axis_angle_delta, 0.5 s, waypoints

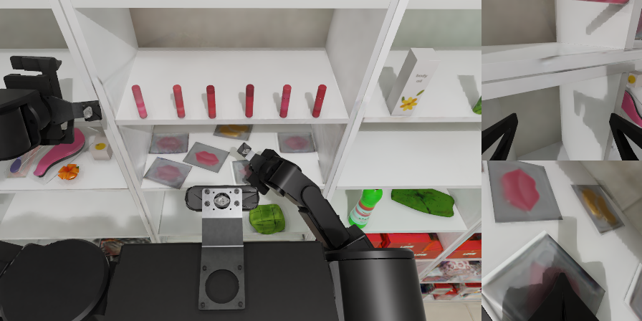R 426 -65 14, 70 40 -59, 68 -62 39, 0. L 338 294 338, 93 -3 -36, -36 3 -93, 100. Camera -144 -15 715, 65 -2 -76, -2 -100 1

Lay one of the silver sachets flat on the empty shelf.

right position: -4.3 -0.5 -1.3; rotation: -0.47 0.47 0.74 2.3
left gripper: 9.9
